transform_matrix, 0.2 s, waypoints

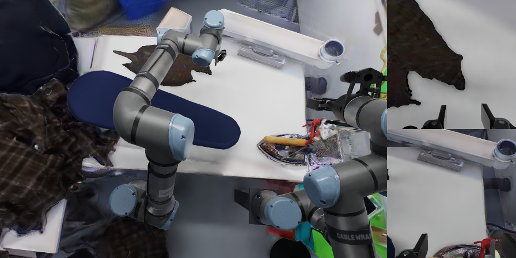R 369 -363 435, 48 -1 -88, 1 -100 1, 88. L 668 0 107, 0 0 -100, 19 -98 0, 44. Camera 100 6 1093, 22 5 -97, 8 -100 -4
right matrix: 0.877 0.007 0.481 0.369 0.013 -1.000 -0.009 -0.363 0.481 0.014 -0.877 0.435; gripper: 0.088
left matrix: 0.982 0.190 0.000 0.668 0.190 -0.982 0.000 0.000 0.000 0.000 -1.000 0.107; gripper: 0.044

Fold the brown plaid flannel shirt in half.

left matrix: 0.982 0.191 -0.001 0.671 0.191 -0.982 -0.001 -0.005 -0.001 0.001 -1.000 0.100; gripper: 0.043
